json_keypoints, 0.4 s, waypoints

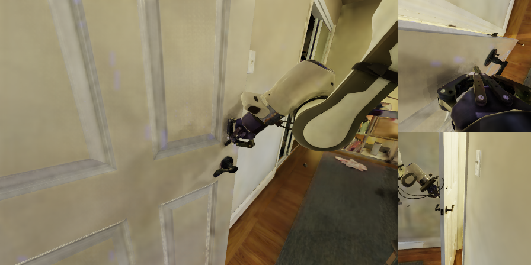R 671 41 217, 65 4 -76, -75 -4 -66, 0. Camera 395 497 450, 64 -69 -34, -73 -69 1
{"arm": {"points": [592.6, 36.8, 308.0, 678.7, 41.6, 224.0, 663.4, 40.8, 210.7]}}

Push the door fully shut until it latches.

{"arm": {"points": [693.8, 32.0, 296.5, 786.2, 31.7, 219.3, 772.1, 31.9, 205.0]}}
